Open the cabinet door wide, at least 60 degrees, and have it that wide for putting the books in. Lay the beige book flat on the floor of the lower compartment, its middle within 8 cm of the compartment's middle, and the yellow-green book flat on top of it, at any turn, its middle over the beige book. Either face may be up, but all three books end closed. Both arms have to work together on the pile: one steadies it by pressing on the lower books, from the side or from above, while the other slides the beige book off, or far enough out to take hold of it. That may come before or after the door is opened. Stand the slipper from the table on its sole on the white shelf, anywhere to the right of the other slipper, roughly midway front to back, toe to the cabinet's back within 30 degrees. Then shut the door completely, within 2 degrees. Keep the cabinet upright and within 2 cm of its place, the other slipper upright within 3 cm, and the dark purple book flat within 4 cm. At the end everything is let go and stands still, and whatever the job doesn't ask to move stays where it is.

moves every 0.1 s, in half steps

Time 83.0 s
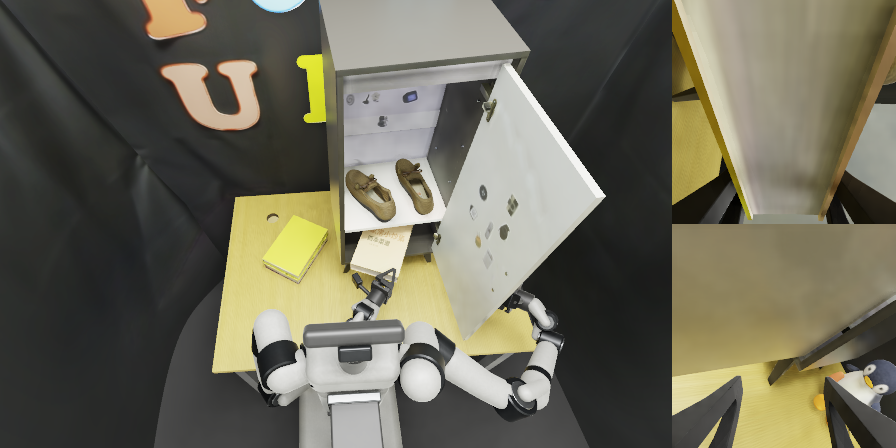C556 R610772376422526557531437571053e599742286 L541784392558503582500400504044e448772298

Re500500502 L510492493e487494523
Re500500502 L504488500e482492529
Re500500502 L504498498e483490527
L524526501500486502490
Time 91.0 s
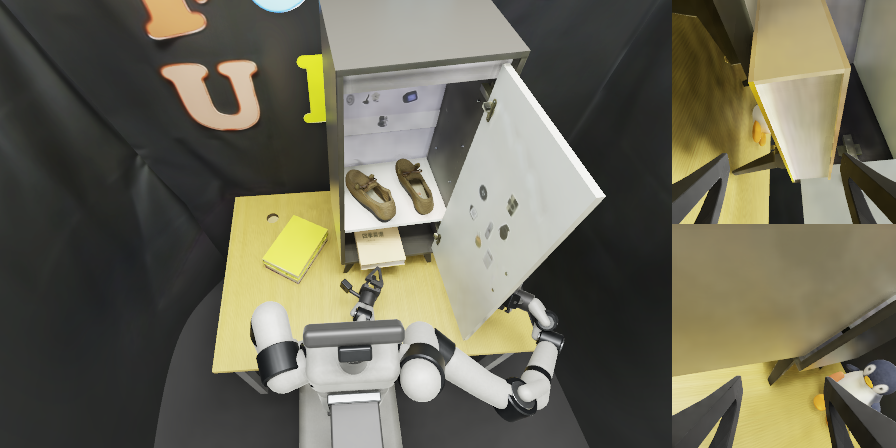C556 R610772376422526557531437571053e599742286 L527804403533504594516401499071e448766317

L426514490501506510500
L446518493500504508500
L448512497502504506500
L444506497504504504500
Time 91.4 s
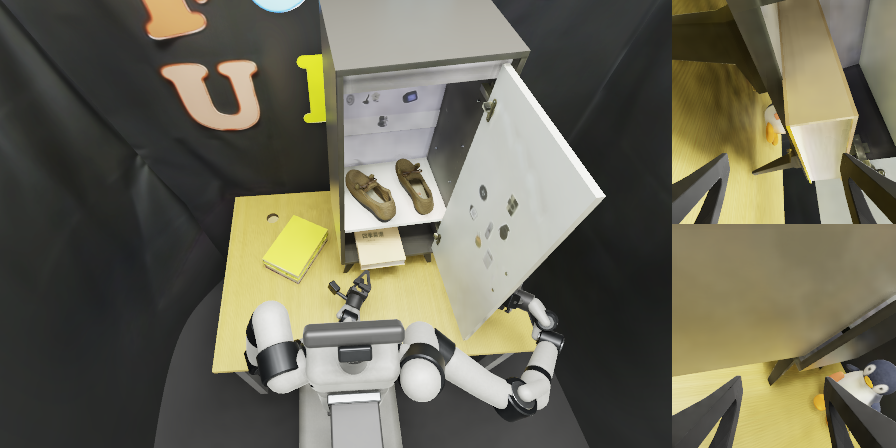C556 R610772376422526557531437571053e599742286 L515806401536505593522402496071e437763316

L424510498504504508500
L444516497500502508500
L450508499502502506500
L444506499504504504500
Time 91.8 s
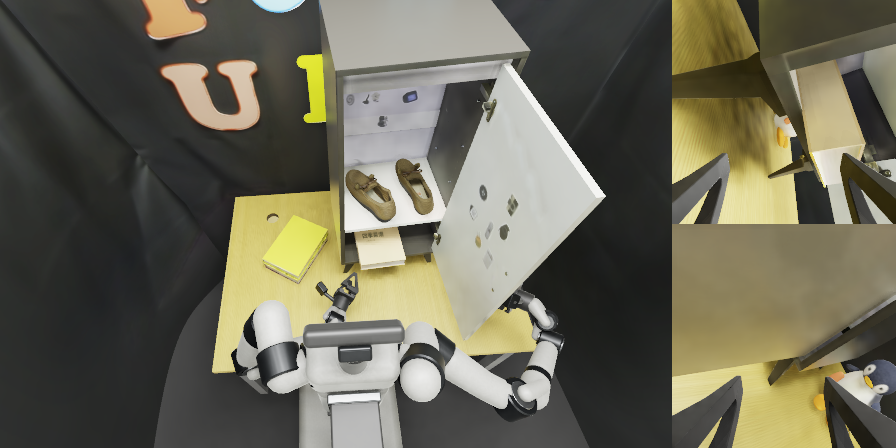C556 R610772376422526557531437571053e599742286 L504809401538505592527404494071e429759314

L424510500504504508500
L444514499500500508500
L452508499502502504500
L446504501502502504500
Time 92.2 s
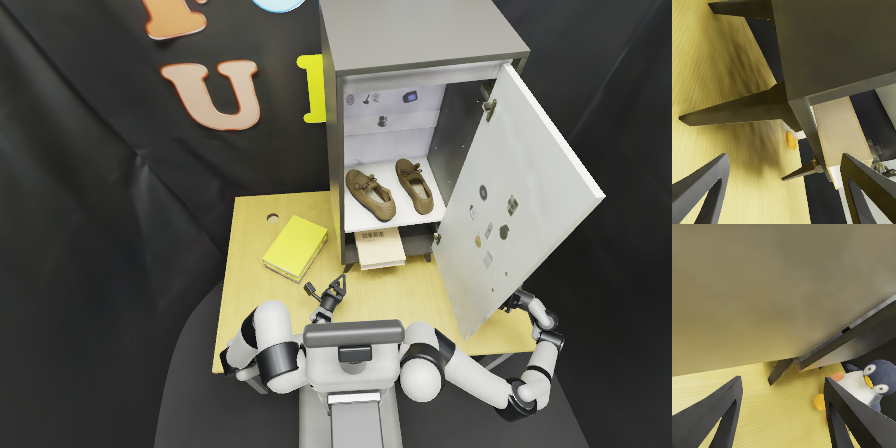C556 R610772376422526557531437571053e599742286 L493811401539505592531405492071e422756313

L422512502502502508500
L446510499502502506500
L452506499502502504500
L442510501502502506500
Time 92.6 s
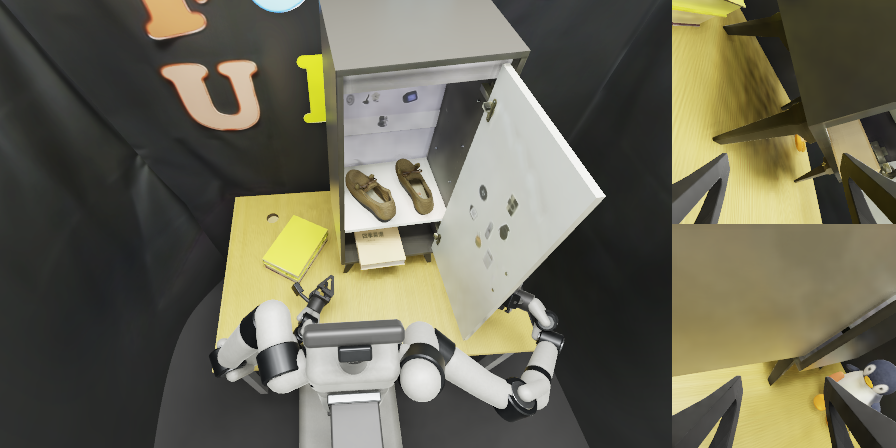C556 R610772376422526557531437571053e599742286 L483813400540505591535407490071e417752312

L420514502501500510500
L442510503502500508500
L446512501500502506500
L434518501500502508500
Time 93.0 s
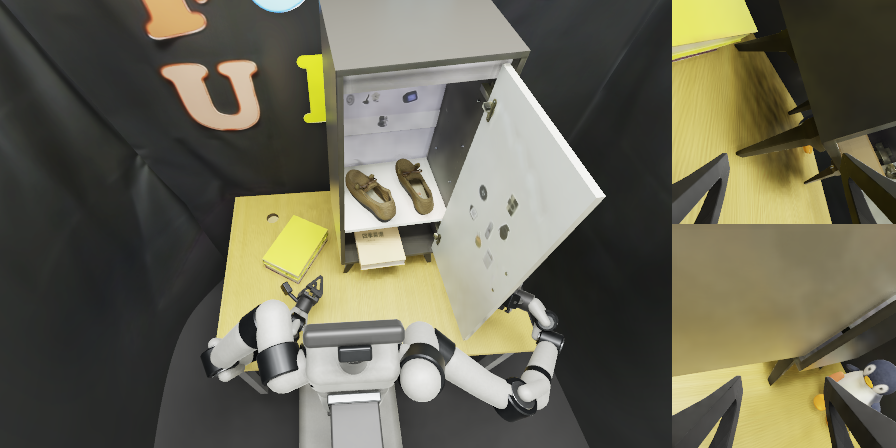C556 R610772376422526557531437571053e599742286 L471814401542505591538408488071e413748311

L414518503501500512500
L436516501500500508500
L444512501500502506500
L436512505500502508500
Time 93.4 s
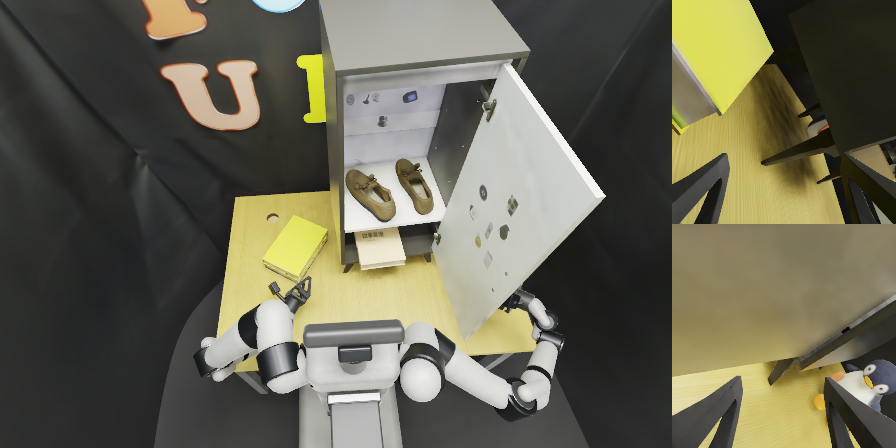C556 R610772376422526557531437571053e599742286 L461815401543506590542410486071e410745311

L415514512501500512500
L435512509499500510500
L444510507500500508500
L437506511500502506500
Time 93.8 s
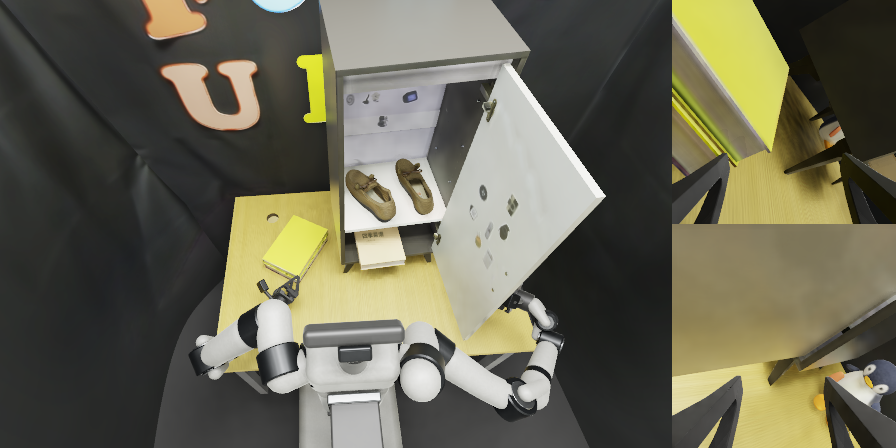C556 R610772376422526557531437571053e599742286 L448817403543508590547413485071e407742311

L417510518501500510500
L435504515502500508500
L443502513500500508500
L441504515498502506500
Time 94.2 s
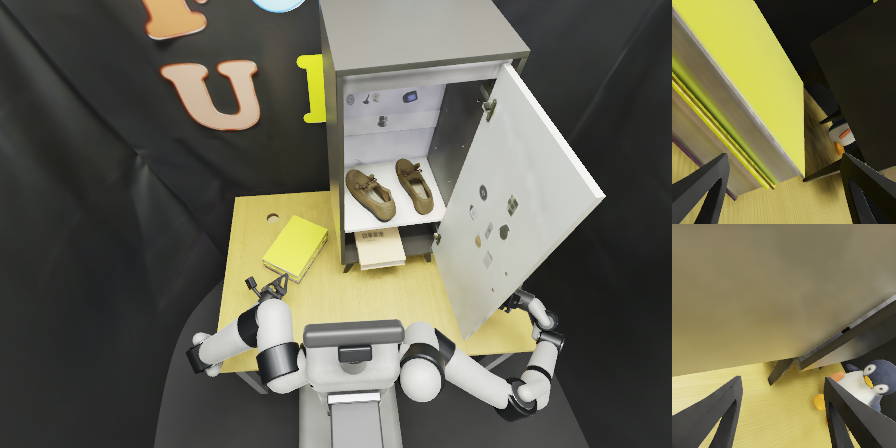C556 R610772376422526557531437571053e599742286 L437818406544510589552416484071e406740313

L421504522499502510500
L443498519502500508500
L451496519500500508500
L447498521498504508500
